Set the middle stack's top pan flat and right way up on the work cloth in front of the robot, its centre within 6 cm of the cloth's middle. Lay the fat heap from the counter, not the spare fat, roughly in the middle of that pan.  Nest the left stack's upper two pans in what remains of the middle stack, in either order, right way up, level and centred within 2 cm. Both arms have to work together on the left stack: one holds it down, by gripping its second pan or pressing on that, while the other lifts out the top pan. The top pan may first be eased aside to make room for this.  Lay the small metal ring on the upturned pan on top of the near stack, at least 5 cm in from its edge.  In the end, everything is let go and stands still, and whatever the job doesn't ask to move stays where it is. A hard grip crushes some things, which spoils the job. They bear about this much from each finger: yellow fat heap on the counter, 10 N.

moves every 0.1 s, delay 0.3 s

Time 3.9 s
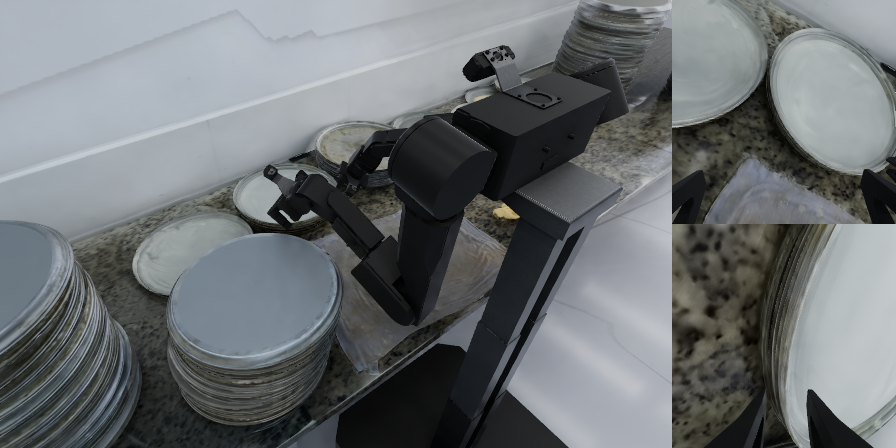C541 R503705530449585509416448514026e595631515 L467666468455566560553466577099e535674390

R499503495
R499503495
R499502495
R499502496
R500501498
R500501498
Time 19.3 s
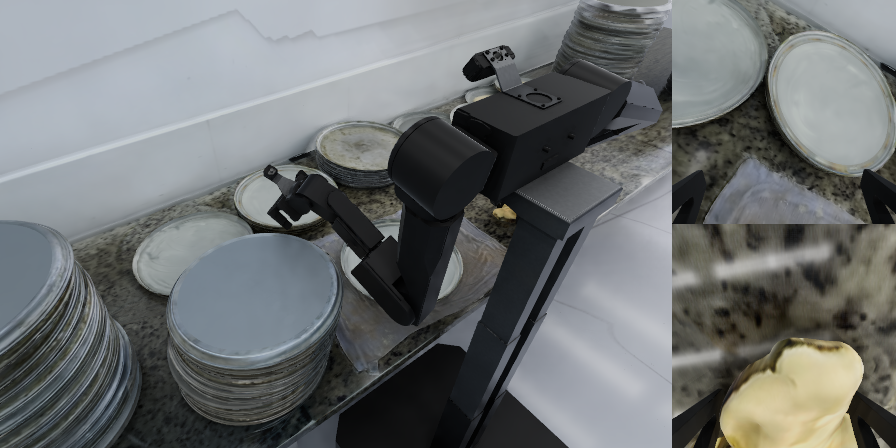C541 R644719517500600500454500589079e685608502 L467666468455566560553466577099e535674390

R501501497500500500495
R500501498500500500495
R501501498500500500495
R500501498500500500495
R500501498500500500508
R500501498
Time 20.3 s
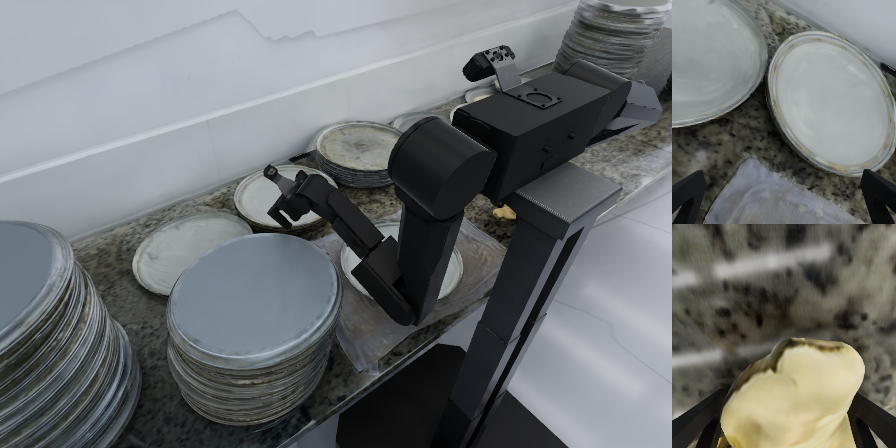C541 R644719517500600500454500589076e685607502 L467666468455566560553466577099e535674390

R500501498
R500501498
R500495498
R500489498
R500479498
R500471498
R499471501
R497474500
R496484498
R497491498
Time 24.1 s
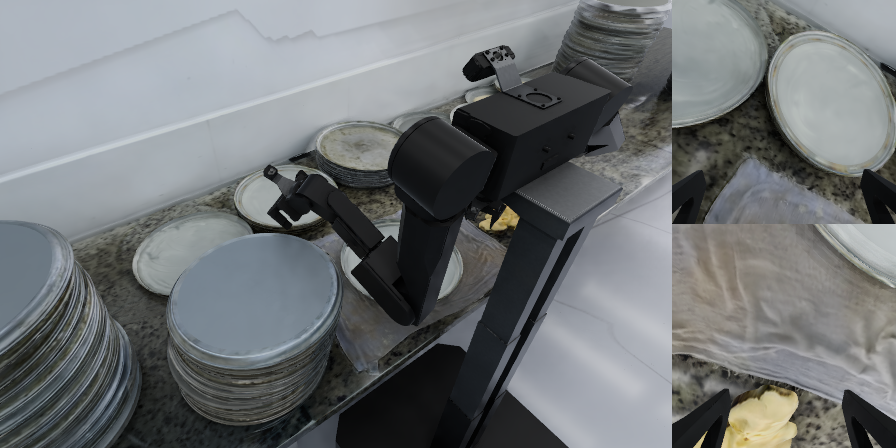C541 R607703489505600501420503560070e674625503 L467666468455566560553466577099e535674390

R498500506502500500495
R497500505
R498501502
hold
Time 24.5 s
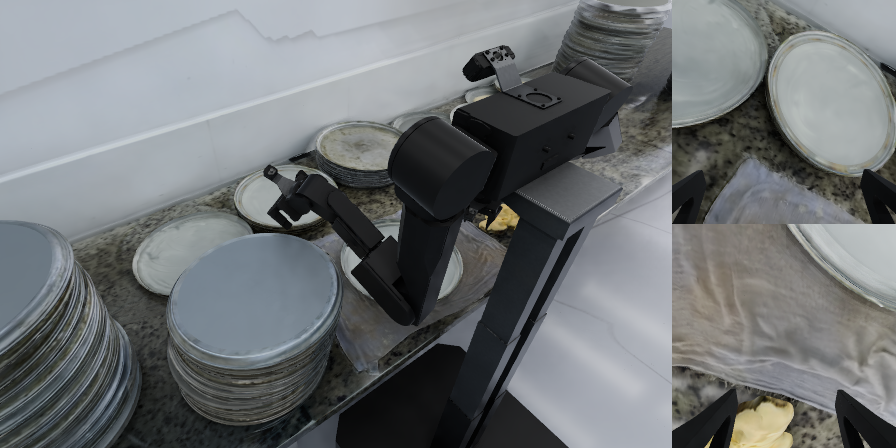C541 R606703488503600500420503560062e673626503 L467666468455566560553466577099e535674390

hold
hold
R508500507500504501539
R517499513500508502539
R533498522500512500525
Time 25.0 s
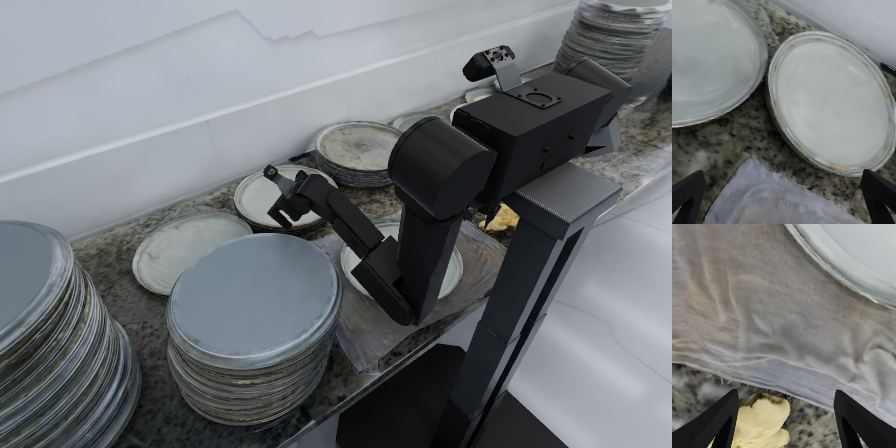C541 R606703489503600501420502559061e673625504 L467666468455566560553466577099e535674390

R543500523499514500506
R544503524500514500500
R544505524500514499500
R535511518499508498500
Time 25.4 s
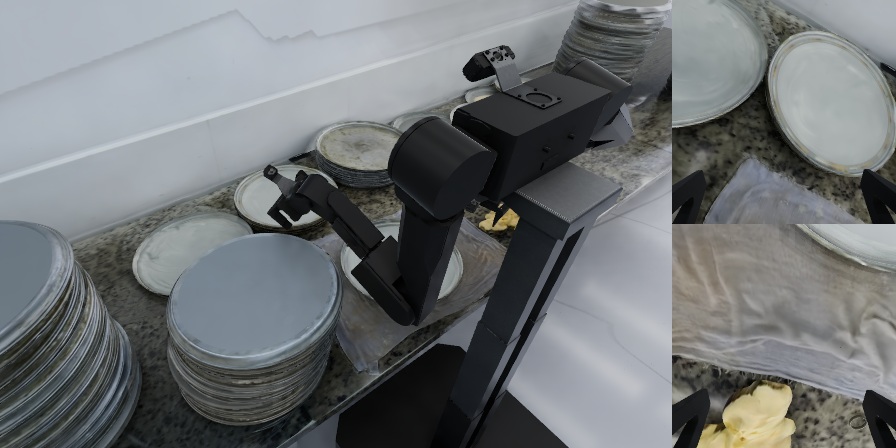C541 R610701495497600500427498568099e678619503 L467666468455566560553466577099e535674390

R529515514500503496500
R517511506500502497500
R510507499
R506504497
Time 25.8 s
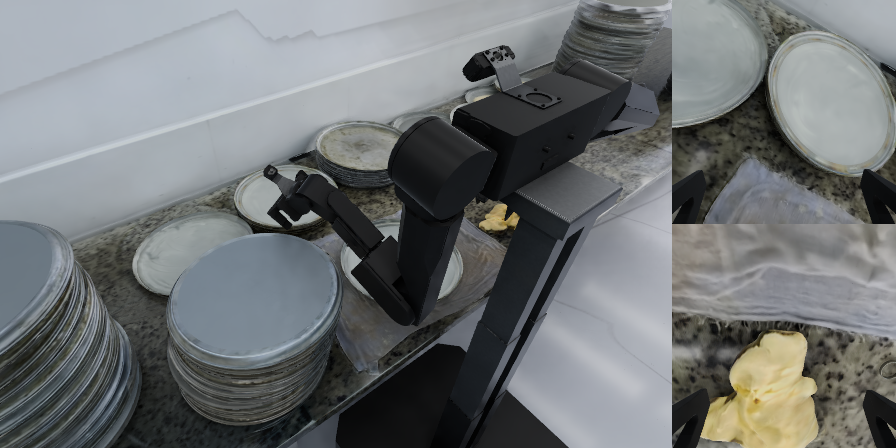C541 R623703504495600501437496578099e685608502 L467666468455566560553466577099e535674390

R506504497
R506503497
R506504497
R504503498
R502501500
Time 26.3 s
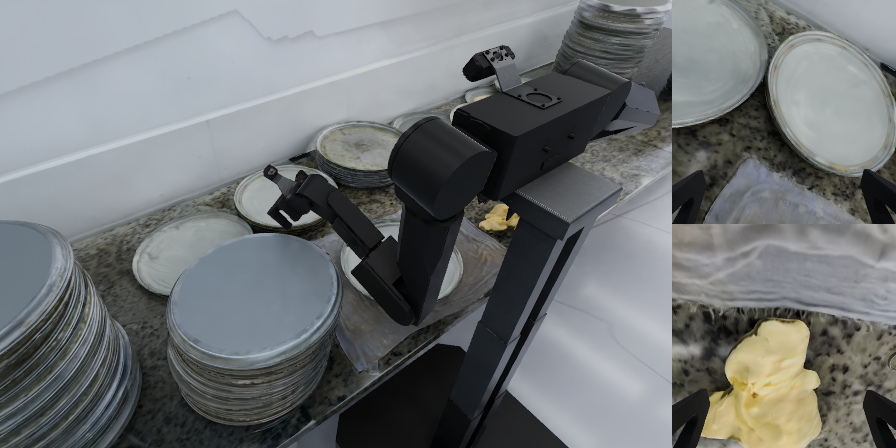C541 R625704505497600501438497578099e685608501 L467666468455566560553466577099e535674390

hold
hold
R505506495
R510512492499500498500
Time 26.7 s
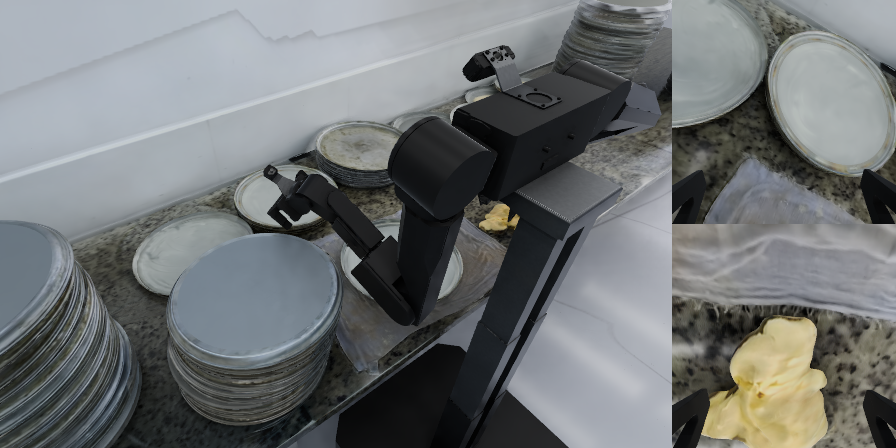C541 R626705505498600501438498578099e686608501 L467666468455566560553466577099e535674390

R509516492499500497500
R503517496
R499518494
R501519495
R501519497
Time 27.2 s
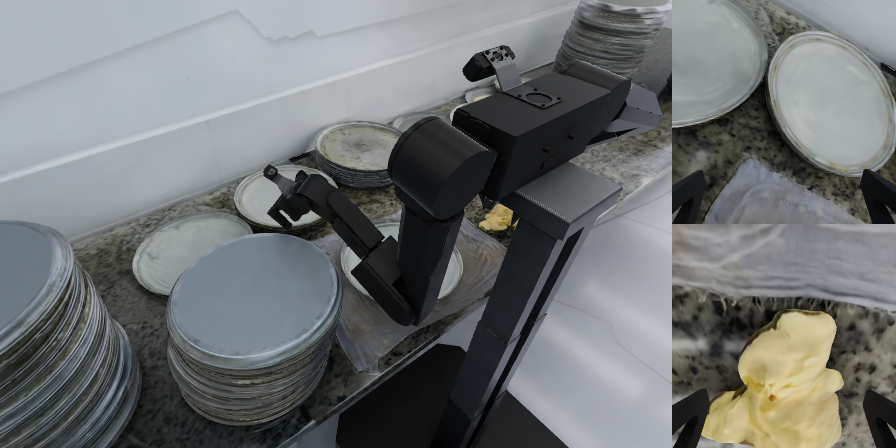C541 R629709504500600501438499578099e686610500 L467666468455566560553466577099e535674390

R500520496
R500513496
R500506495
R500502497
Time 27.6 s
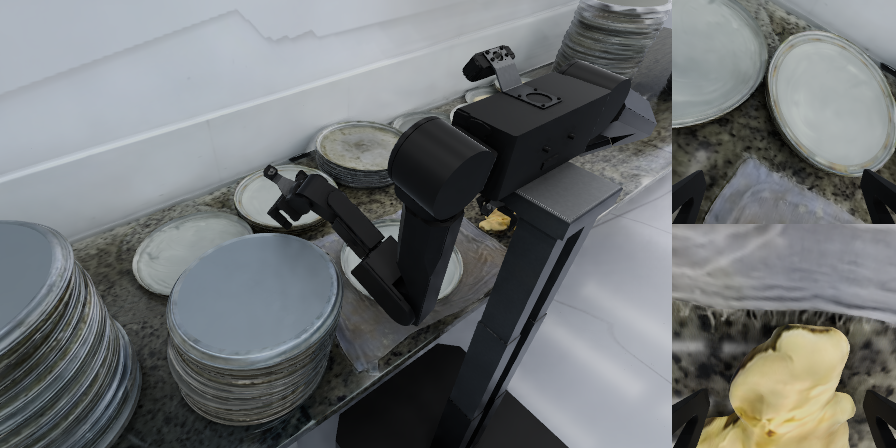C541 R629716504500600501437499578099e684615500 L467666468455566560553466577099e535674390

R500501497
R500501497
R500501497
R500501498
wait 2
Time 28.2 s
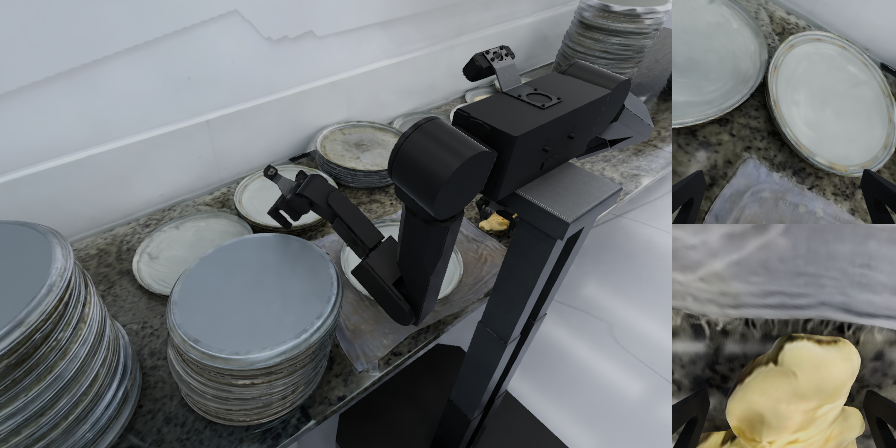C541 R629718503500600501438499578099e684617499 L467666468455566560553466577099e535674390

hold
R498503499499500501495
R497506498499500501495
R499505500500500499495
R499503500500500499495
R498503500500500500495
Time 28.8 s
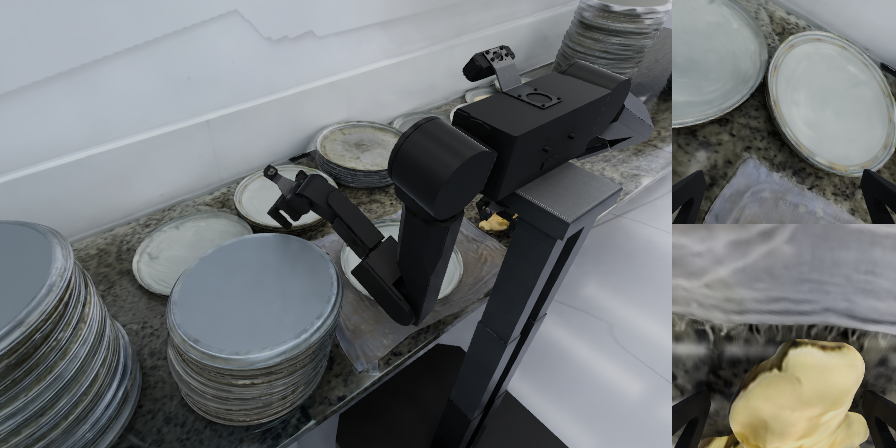C541 R629718503499600500438500578096e684617499 L467666468455566560553466577099e535674390

R498503500500500500495
R499503500500500500495
R499503500500500500495
R500503500500500500495
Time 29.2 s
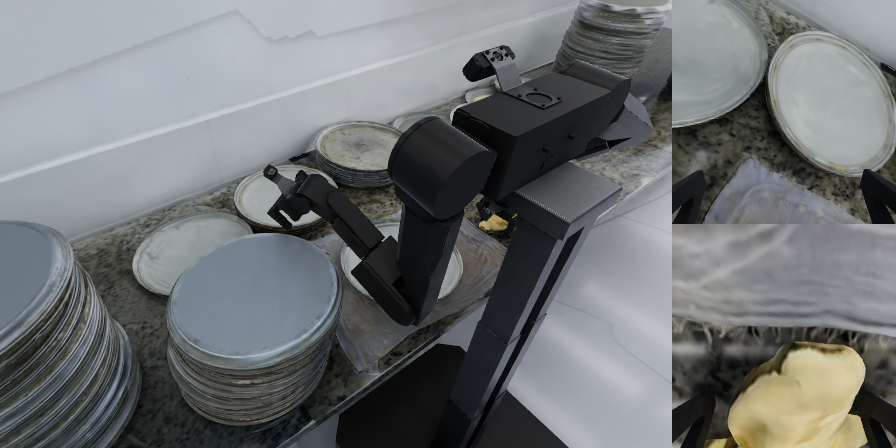C541 R629719503499600500438500578091e683617499 L467666468455566560553466577099e535674390

R500502500500500500495
R500502500500500500495
R500500500500500499495
R500500500500500499495
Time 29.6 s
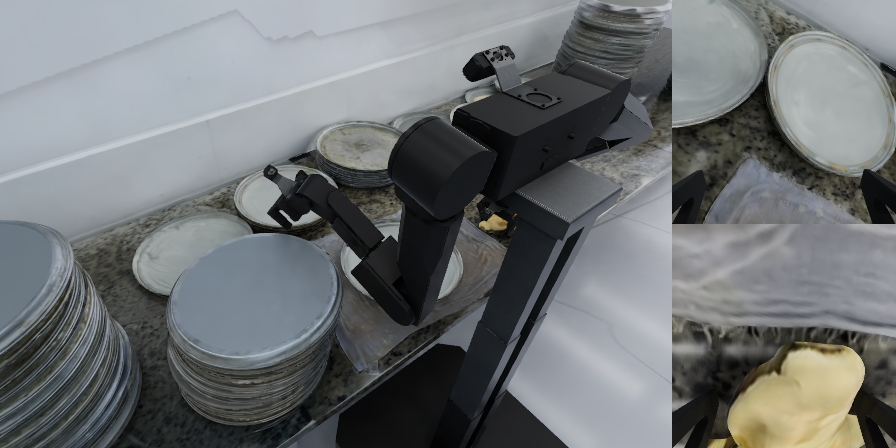C541 R628719503499600500437500578086e683617499 L467666468455566560553466577099e535674390

R499500500500500500495
hold
hold
hold
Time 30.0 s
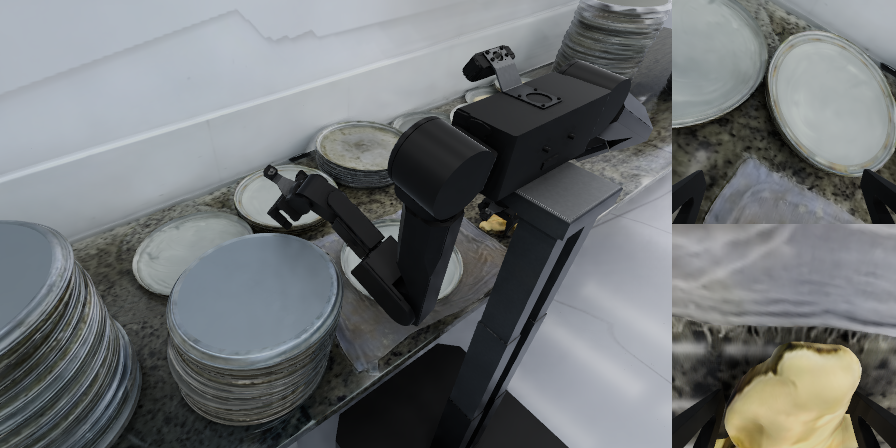C541 R629719503500600500437500578079e683617499 L467666468455566560553466577099e535674390

R499500500500500500495
R499500500500500500495
R499500500500500500495
R499500500500500500495
R499500500500500500495
R499500500500500500508
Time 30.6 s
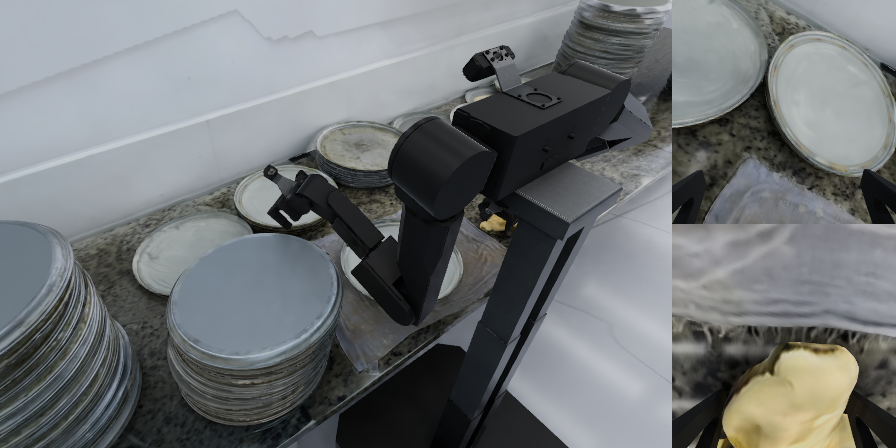C541 R629719503500600500437500578076e683617499 L467666468455566560553466577099e535674390

hold
hold
hold
R499494500498500503500
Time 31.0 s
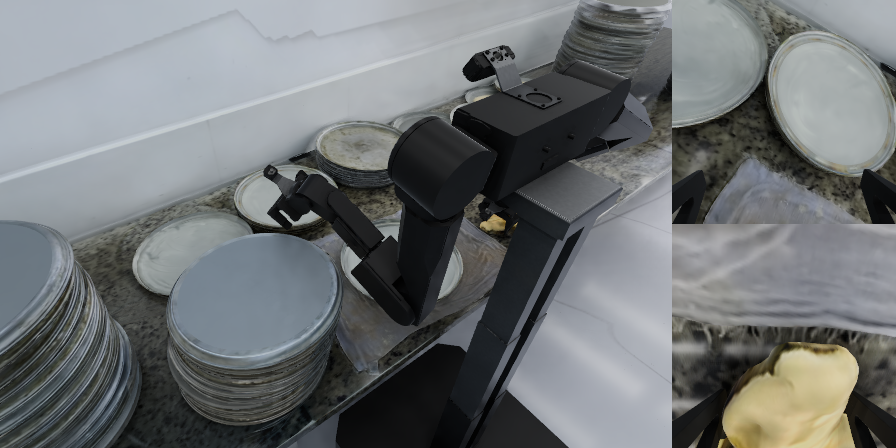C541 R629719503500600500437500578075e683617499 L467666468455566560553466577099e535674390

R499487500495500506500
R501481502494500508500
R504478506495500508500
R503475507494500509500
R501474504492500511500
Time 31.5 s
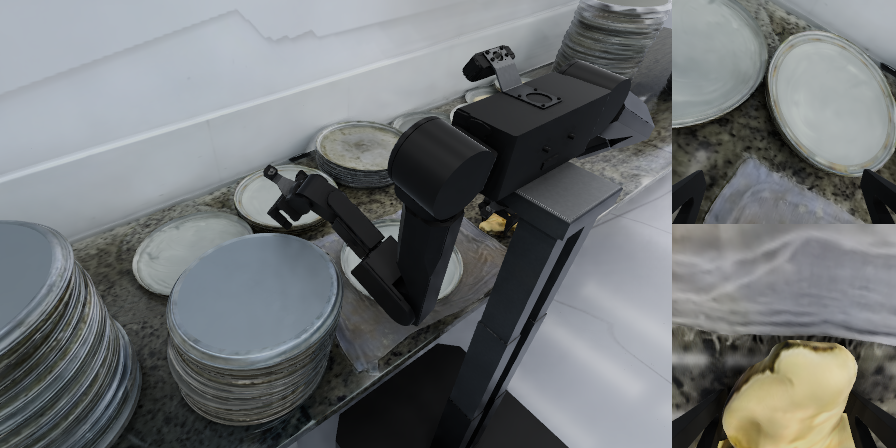C541 R628717501493600494438501578076e684615499 L467666468455566560553466577099e535674390

R502473506492500512500
R504472507492500512500
R508472510491500513500
R509470511490500514500
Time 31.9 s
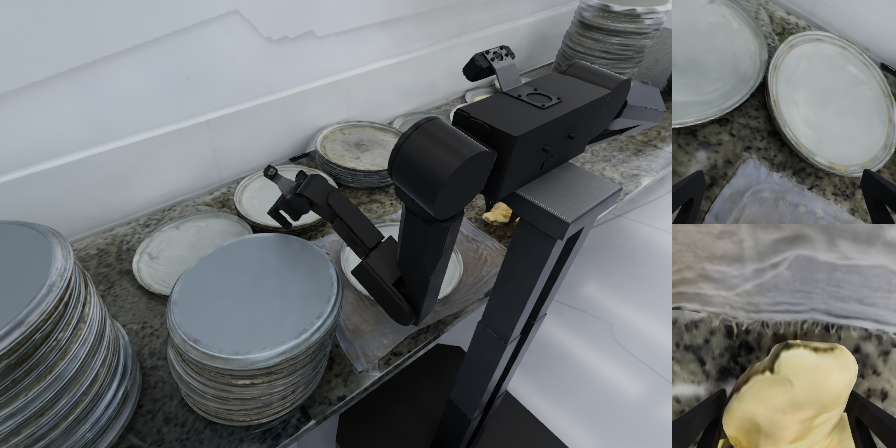C541 R628709502477596481438501579076e687606500 L467666468455566560553466577099e535674390

R513472515490501513500
R513472515489501514500
R513472516489502515500
R512472517489502515500
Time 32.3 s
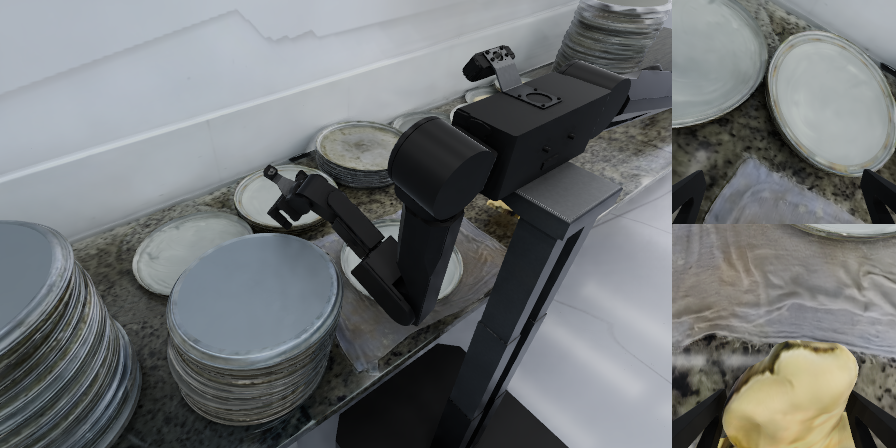C541 R628697501455582464438500578076e689597501 L467666468455566560553466577099e535674390

R498475510494501508500
R480477503499502503500
R459473492500501504500
R449473484502498504500
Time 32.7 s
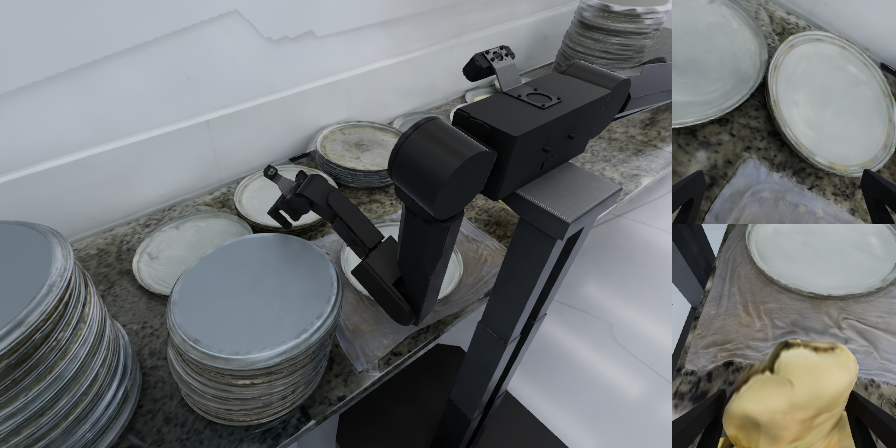C541 R631687503439562451438502579076e690592501 L467666468455566560553466577099e535674390

R441478479502497506500
R436484475501497506500
R435488473501497506500
R436487475501498506500
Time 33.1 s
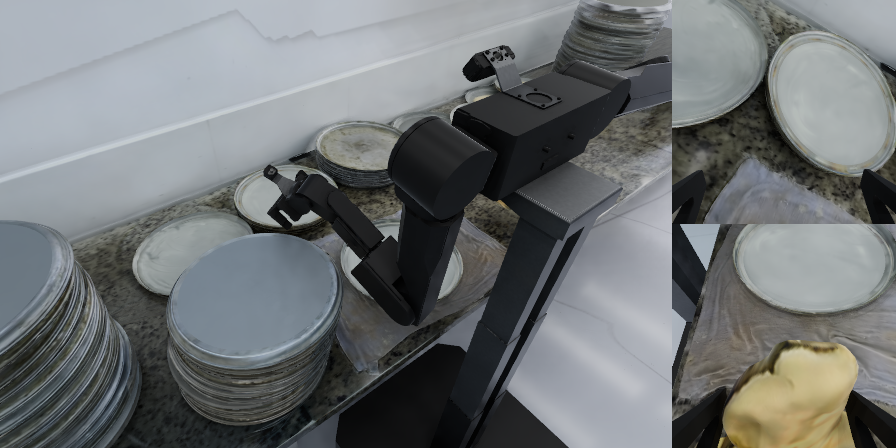C541 R620682500438563453442504581076e690593501 L467666468455566560553466577099e535674390

R438486477501498505500
R438486476502498505500
R439486474501498506500
R441487472500497505500
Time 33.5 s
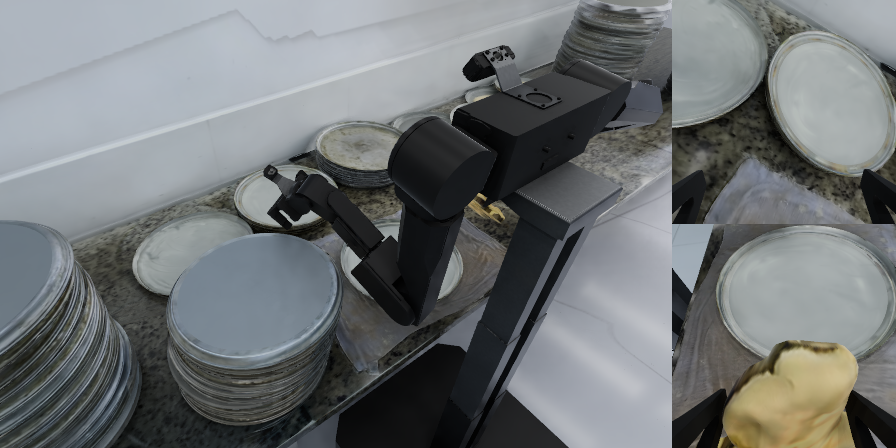C541 R597682490438562453442504581076e686607501 L467666468455566560553466577099e535674390

R441488473500498505500
R440487474501499505500
R449492475501498503500
R456496477502497503500
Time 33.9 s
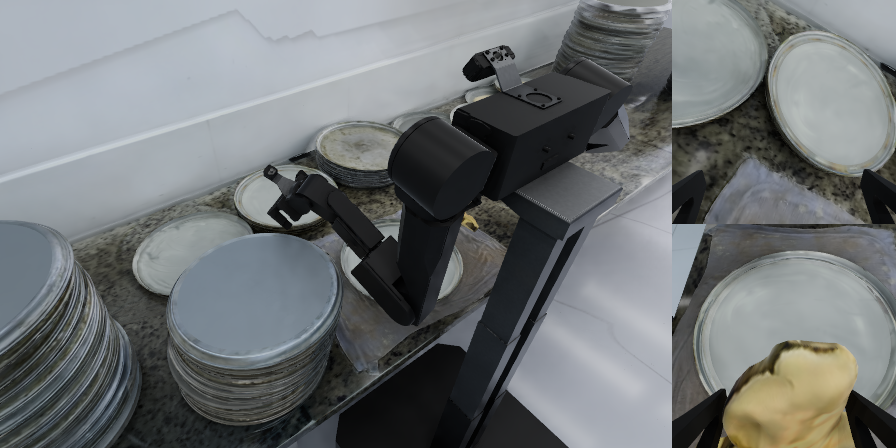C541 R575682481438562453442504581076e675624502 L467666468455566560553466577099e535674390

R467508482505499498500
R475519486508499494500
R479520486509499491500
R479520490511500489500
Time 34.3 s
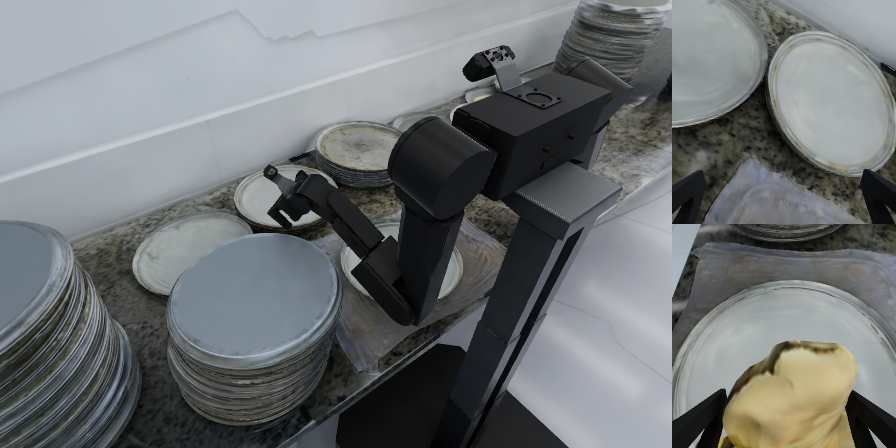C541 R557683471439564454442503581076e661639501 L467666468455566560553466577099e535674390

R478516490512499489500
R479515490512499488500
R480516492512499488500
R482517494511499488500
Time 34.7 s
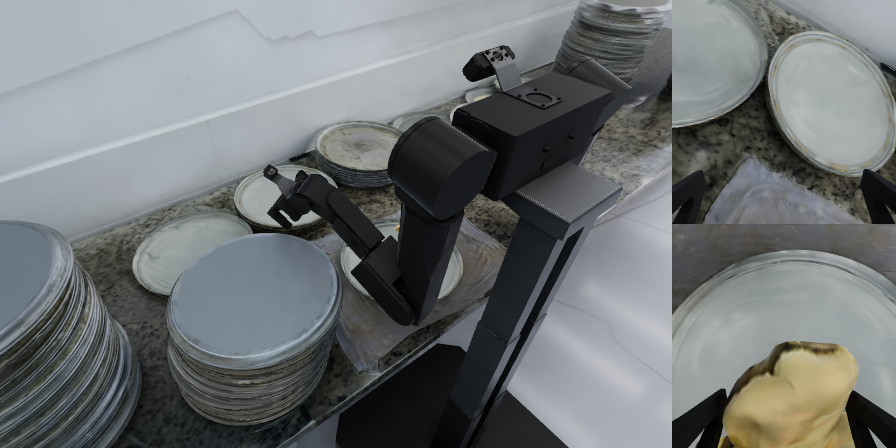C541 R551694464452579463441502581076e649649499 L467666468455566560553466577099e535674390

R484518497511499488500
R485520498511500488500
R487522500511500489500
R489523501510500490500
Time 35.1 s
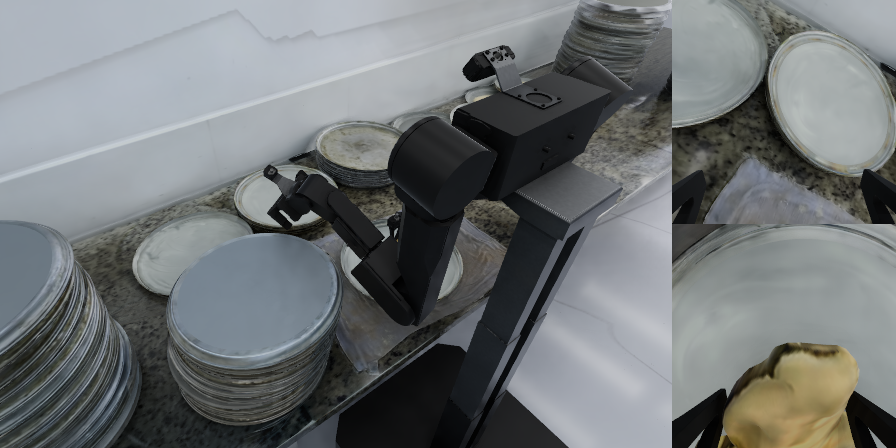C541 R546703459471593476441502581076e634656495 L467666468455566560553466577099e535674390

R492521503508500491500e472499502
R493520504507500492500e473496505
R494510508506500496500
R495502508503500499500
